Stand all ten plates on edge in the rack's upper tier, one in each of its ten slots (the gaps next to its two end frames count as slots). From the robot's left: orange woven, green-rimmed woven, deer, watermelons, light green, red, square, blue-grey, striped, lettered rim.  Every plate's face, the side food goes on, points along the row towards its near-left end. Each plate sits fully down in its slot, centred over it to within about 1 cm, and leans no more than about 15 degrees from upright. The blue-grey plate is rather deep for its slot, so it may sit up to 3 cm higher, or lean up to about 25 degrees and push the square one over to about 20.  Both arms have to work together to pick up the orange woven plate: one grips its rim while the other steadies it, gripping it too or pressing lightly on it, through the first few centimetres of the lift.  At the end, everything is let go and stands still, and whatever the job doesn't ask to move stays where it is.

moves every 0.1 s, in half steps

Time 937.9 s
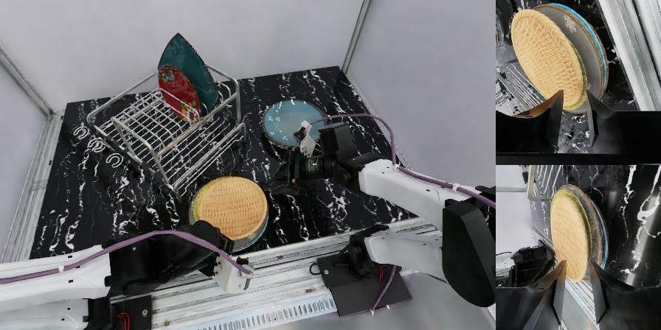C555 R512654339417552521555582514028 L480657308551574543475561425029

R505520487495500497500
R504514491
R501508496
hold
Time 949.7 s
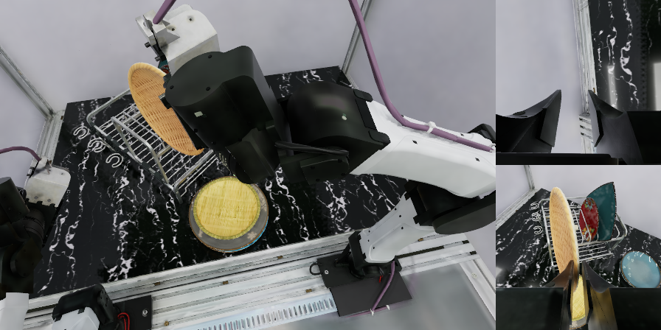C555 R476572329445522581580485558006 L382631307444555562574567506035

R506476511503508507495 L498496500
R506480511503508505495
R506484511503508505495
R506484511503508505495
R506484511503508505495
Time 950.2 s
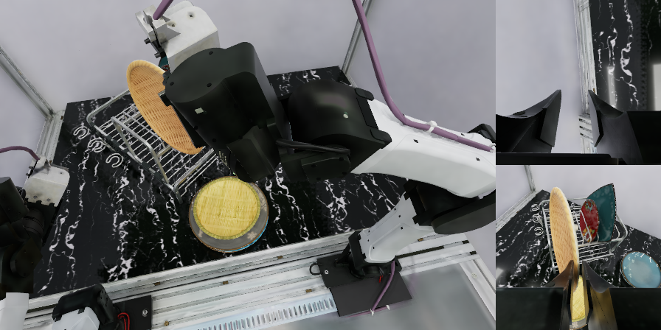C555 R476571329445521581580486558006 L382631307444555562574567507035

R506484511503508505495
R506484511503508505495
R506484511503508505495
R506484511503508505495
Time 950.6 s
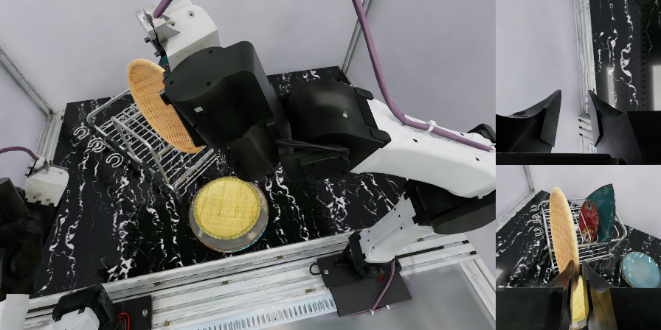C555 R476570330446521581581486557006 L382631307444554563574567508035

R506486509503506505495
R505490505
R502494502
hold
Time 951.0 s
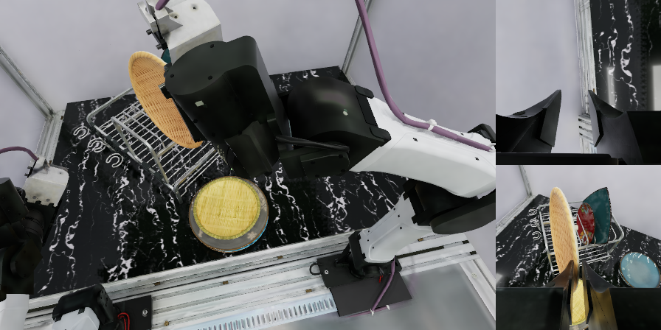C555 R477569331447519583582487555006 L382631307444554562574567508035

hold
hold
R485502511500500498495
R469506524499502496495
R445510540499502494495
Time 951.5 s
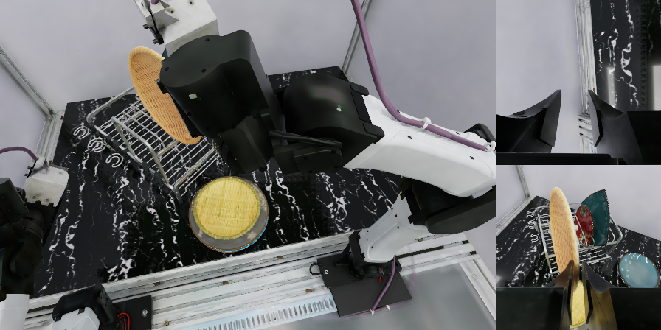C555 R475568334450519584584487553006 L382630307444554562574567508035

R427518548498502491495
R431522537496496491495
R430524535495494493495
R432522535497492495495
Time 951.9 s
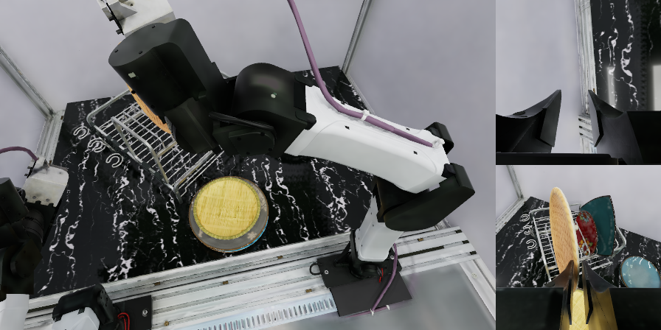C555 R465571342454521586585484550006 L382630307444554562574567508035

R443516529496492497495
R438520532496492497495
R439520528498490498495
R439516526498490500495
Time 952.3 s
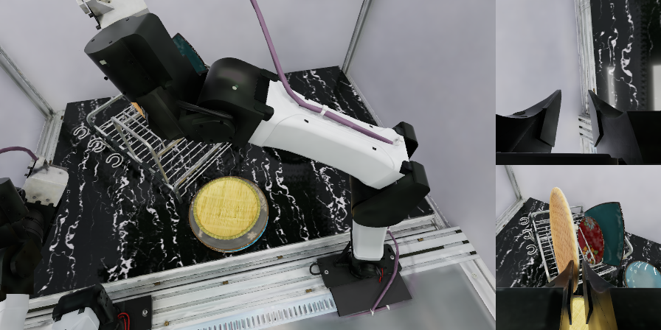C555 R457574348454522586585483549006 L382630307444554562574567508035

R451514519498490500495
R459512512498490502495
R466512507498490502495
R468510506497490504495
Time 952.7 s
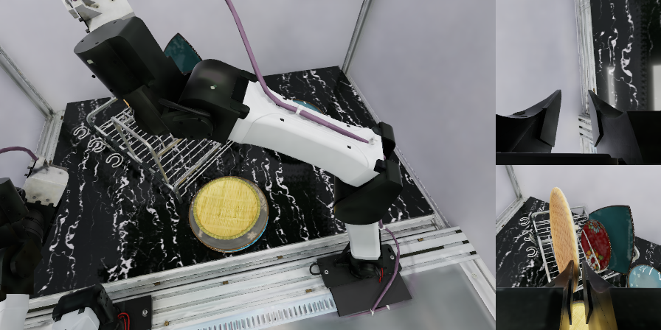C555 R452577352454523586585482550006 L382630307444554562574567508035

R470508506499492504495
R473508505499492504495
R475510501500492502495
R476512499498492502495
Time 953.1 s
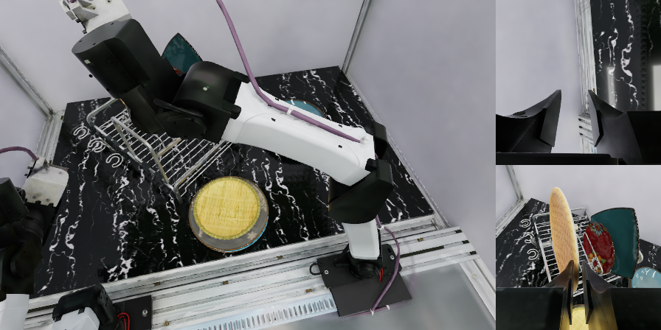C555 R450578353454522586585483550006 L382630307444554562574567508035

R476516499498492502495
R478520500498492502495
R480514498498492502495
R485512495498492502495
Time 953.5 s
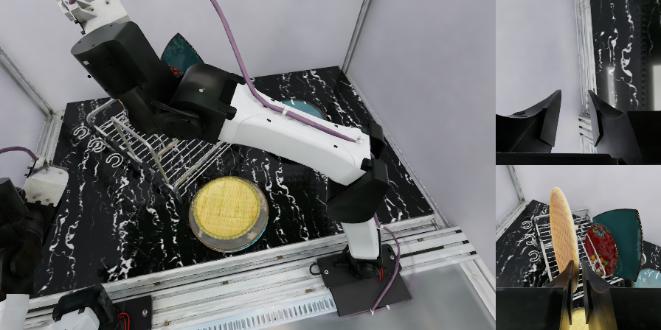C555 R448578354453521586585484550006 L382630307444554562574567508035

R487514493498494500495
R487514493498494498495
R489516494496494497495
R489518494496494497495
R489518494496494497495
R489518494496494497495
R489516494496494497495
R489516494496494497495
R489516494496494497495
R489516494496494497495
R489516494496494497495
